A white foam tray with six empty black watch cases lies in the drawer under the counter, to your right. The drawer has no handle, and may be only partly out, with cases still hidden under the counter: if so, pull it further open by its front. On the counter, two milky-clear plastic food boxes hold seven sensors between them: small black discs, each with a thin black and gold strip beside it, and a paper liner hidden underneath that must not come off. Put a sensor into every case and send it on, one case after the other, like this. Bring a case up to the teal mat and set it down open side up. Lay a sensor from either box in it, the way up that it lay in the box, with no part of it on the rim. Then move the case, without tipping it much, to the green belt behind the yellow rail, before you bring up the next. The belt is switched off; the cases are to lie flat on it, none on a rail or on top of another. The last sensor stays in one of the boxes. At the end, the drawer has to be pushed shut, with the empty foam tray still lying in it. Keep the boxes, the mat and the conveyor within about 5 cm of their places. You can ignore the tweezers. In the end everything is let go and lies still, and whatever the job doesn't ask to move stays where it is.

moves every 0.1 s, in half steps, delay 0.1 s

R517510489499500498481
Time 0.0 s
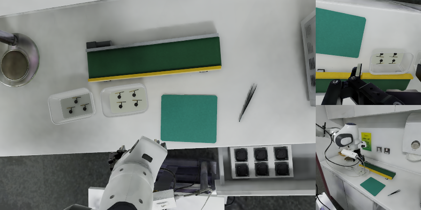C600 R461673218485597519403489480087e455600087

R534520479498502497481
R570540456494504495482
R602554436492504493492
R629568415491504492500
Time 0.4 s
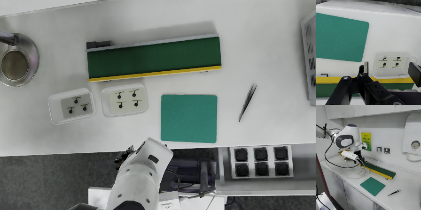C600 R467678215487598516402490483068e454600087

R644574401490504490500
R646578395490504490500
R645578393490504490500
R644580399491504489500
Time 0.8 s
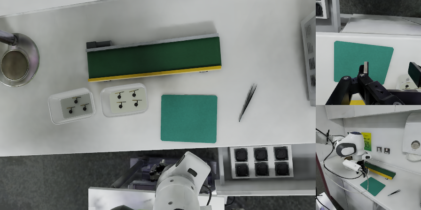C600 R490690200491599509401492488068e454600085

R645582403491504489500
R646590410491504489500
R649598418490502490500
R648612433490502490500
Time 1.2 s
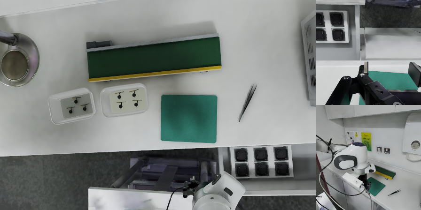C600 R511702186496600504400496492068e454600088

R650624445490500490500
R639644471492500493500
R631660487492498493500
R604670500494498495500
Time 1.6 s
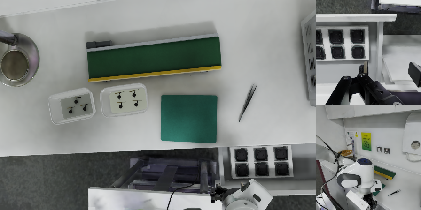C600 R530721178498600503400498494068e460598103

R585672508492496496500
R561654511491496495500
R549634510492496493500
R537598509492496493500
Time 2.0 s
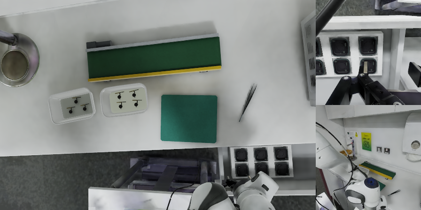C600 R537744178497600502400498494068e466600128

R529568511496496495500
R525536509
R522514508
R519500508
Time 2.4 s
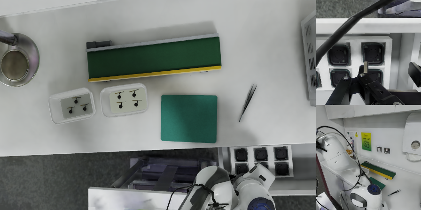C600 R538753178499600498400499493068e468605142

R516496508
R513496510
R509496508
R505498504
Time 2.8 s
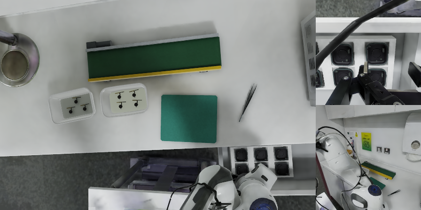C600 R540753179499600500400499492068e469605143

hold
hold
hold
hold
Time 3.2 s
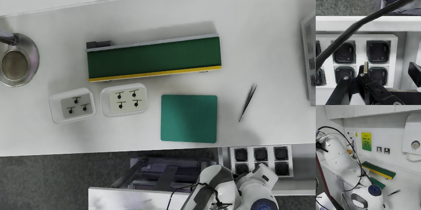C600 R541753179499600500400500492068e469606143

R508520497
R516538495
R521562491
R524580489
R519576493
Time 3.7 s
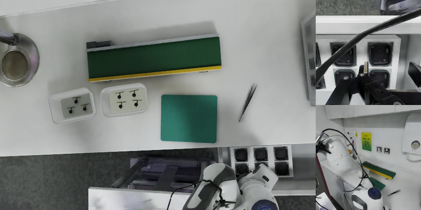C600 R542758179499600502400499493068e472608147

R515566496
R511542501
R511522504
R509506505
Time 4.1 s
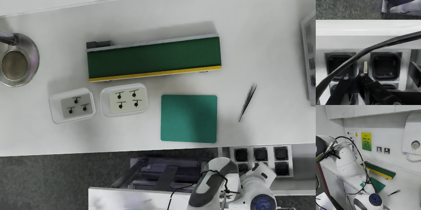C600 R543767178499600500400499492068e476613153

R508498504
R505496504
R504498502
hold
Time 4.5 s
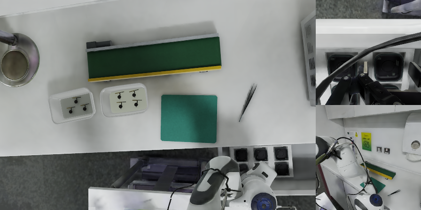C600 R544767178500600500400500492068e476614153

hold
hold
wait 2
R498500501500500500460
R498500501500500500460
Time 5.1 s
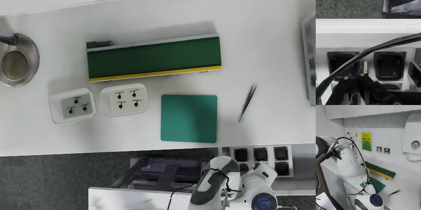C600 R544767178500600500400500492066e476614153

R498500501500500500460
R498500501499500498460
R499502498500500500460
R499502498499500498460
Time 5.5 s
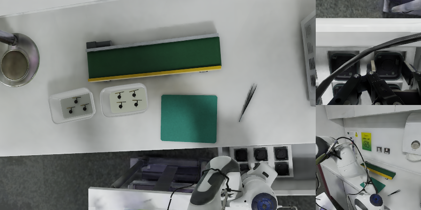C600 R544767178500600500400500492047e476613153

R499502498499500498460
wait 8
R498482497
R498464497
R496420498
R493380498
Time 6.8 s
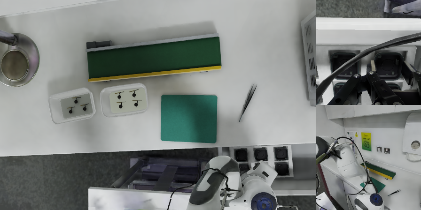C600 R545765179502600499400502491047e474612151

R468338497501510504490
R440314494505518509490
R402310487507528509490
R373316482510536513490
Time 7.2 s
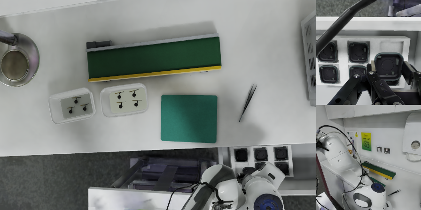C600 R546743180505600495400505495047e467604135

R352326485511544511490
R349332491510550510490
R355354519509562505490
R368376539504572502490
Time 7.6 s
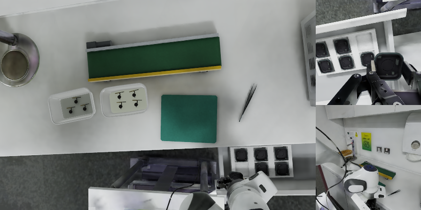C600 R526720183500600500402500518047e461597106

R388416561500580500490
R406450578496584501490
R420478592494586502490
R430490605492588503490
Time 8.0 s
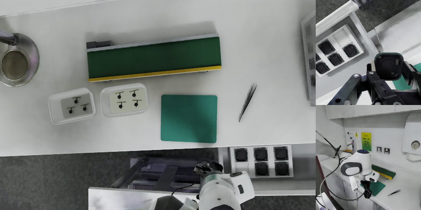C600 R509709196501600504416499554047e456597099

R439498618491588505490
R444502627490588503490
R448512629491588502490
R451520629491588502490
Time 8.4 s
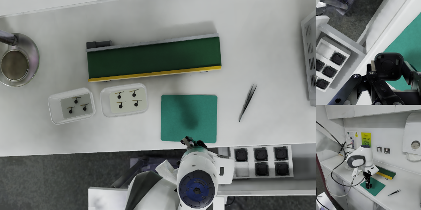C600 R498709214500600503445497584047e455597111

R458542616491582502490
R468560603493576501490
R485576572494558499490
R497584545494544499490
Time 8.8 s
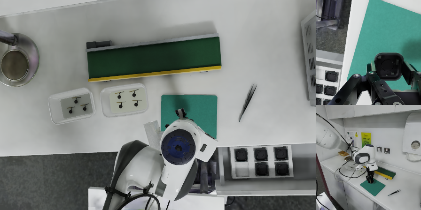C600 R490716230500600502478498598047e455598127

R506568524496530501490
R509548511496522501490
R509522505497514500490
R508506504497510500490
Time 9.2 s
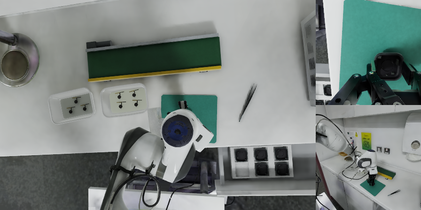C600 R490727232500600500488500599047e456600136

R507498502500508500490
R507498502500506500490
R506498501498506501490
R506498498497506500490
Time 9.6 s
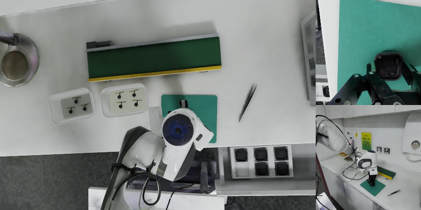C600 R490727233500600501489499599047e456601137

R506498498497506500490
R506498498497506500490
R506498498497506500490
R506498498
R506498498
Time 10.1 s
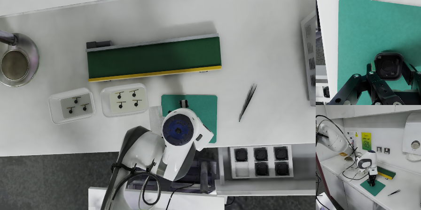C600 R490727233500600501491499600047e456601137

R505498496
R505498496
R504498495
R504498495
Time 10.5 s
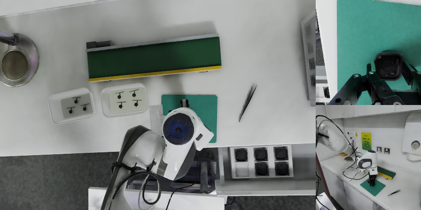C600 R491727233500600501492499600047e456601137

R501498494
R500498497
hold
hold
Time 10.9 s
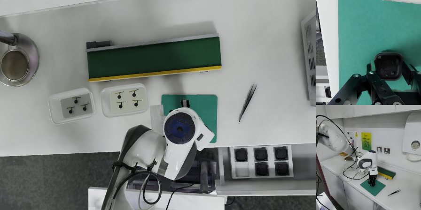C600 R491727233500600500492500600047e456601137

hold
R499500498
R499502498
R499504498500500500518
R499504498500500500518
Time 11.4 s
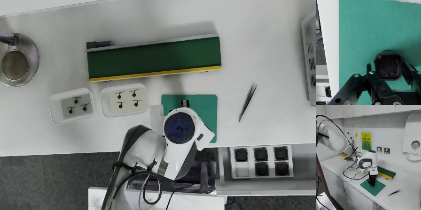C600 R491727233500600500492500600047e456601137

R499504498500500500518
R499502498500500500512
R499480498
R499460498
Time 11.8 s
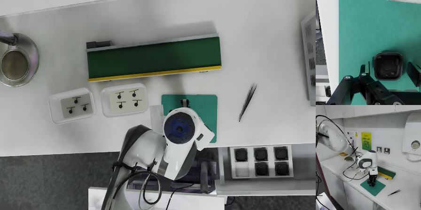C600 R491727233500600499492501600065e456601137

R484420502500486500500
R466388506501472502500
R437390511503448500466
R417406514504430502466
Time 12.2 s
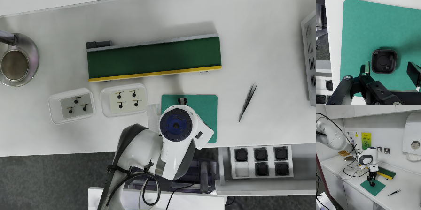C600 R488716235501600498482502598062e455600134

R403442515502418503469
R400472514501412502478
R401492516501408502487
R402502517500408500500
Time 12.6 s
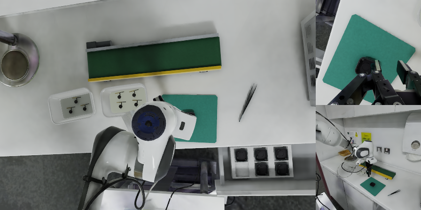C600 R474709238501600499444501583030e453599129

R403506519501406502500
R405508521501406502500
R406510525501408502500
R405512528501408502500
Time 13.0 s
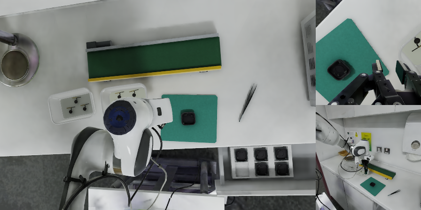C600 R459710240501600499413501550030e451599130

R410512531501414502500
R416512532501420502500
R436510529501438502500
R453508524501452502500
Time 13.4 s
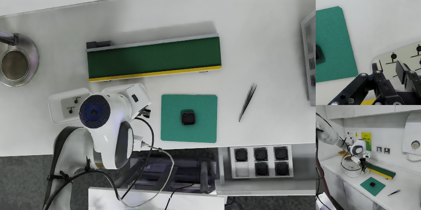C600 R446711242501600499401501513030e449599133

R473506518502470503500
R488504514502482503500
R493502511502488503500
R493502511502492503500
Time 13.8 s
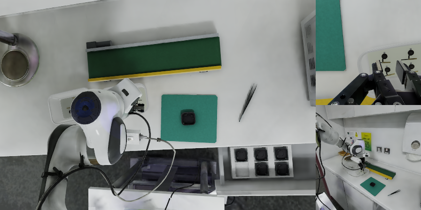C600 R444712243501600499400501502030e448600134

R495502509502494503500
R495502509502494503500
R495502509
R495502509
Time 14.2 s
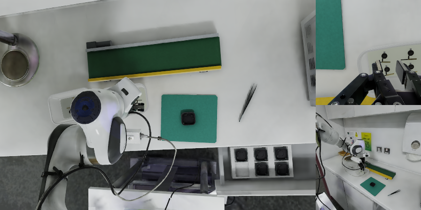C600 R444712244501600499400501500030e448600134

R495502506
R496502505
R500500503
hold
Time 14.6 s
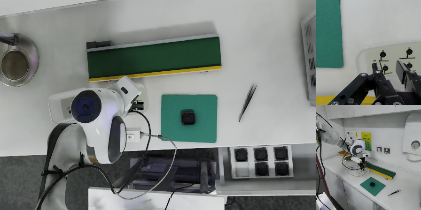C600 R443712245500600499400500499030e448600135

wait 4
R499514498
R500530500
R498550501
R499568498
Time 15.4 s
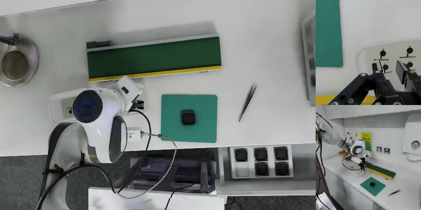C600 R443714246500600500400500499030e447601137

R498574497
R499574496
R499558496
R499542496
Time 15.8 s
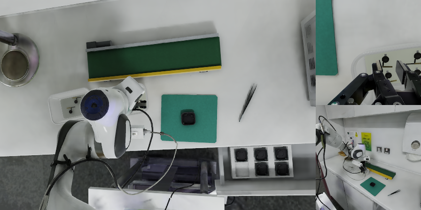C600 R443725246500600500400500500030e447602141

R499524496
R499514496
R499506493
R499504493
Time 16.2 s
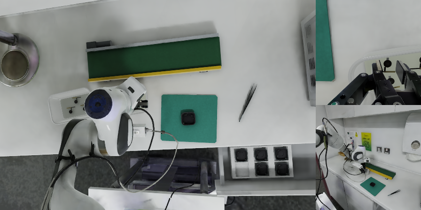C600 R443727246500600500400500500030e447603143

R499504493
R499504493
R499504493
R499502493
R499500493
R499498496
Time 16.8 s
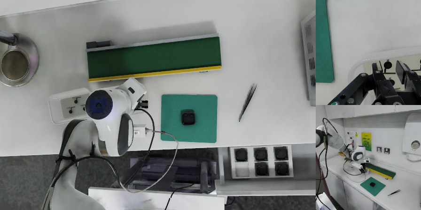C600 R443728246500600500400500500030e447603143

R499498496
R499498496
R499502496500500500493
R499508496500500500493
R499508496500500500494
R499510496
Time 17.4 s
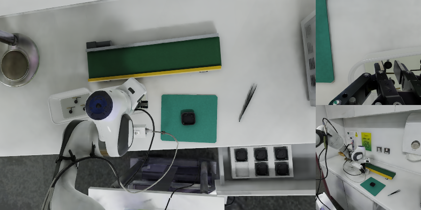C600 R443728246500600500400500500023e447603143

R499510496
R499510496
R499510496
R499510496
R499510496
R499510496
R499510496
R499510496
R499506496497500500477
R499502496497500500477
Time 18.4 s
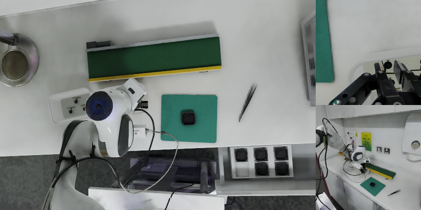C600 R443728246500600501400500500021e447603143

R499502496497500500480
R499502496497500500488
R499498496497500500488
R499492496497500500488
R499476496
R499458496
R499422496
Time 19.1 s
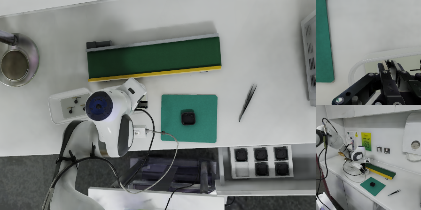C600 R443728246500600501400500500012e447603142

R499390496
R517366492
R536356487
R594400471499496498490
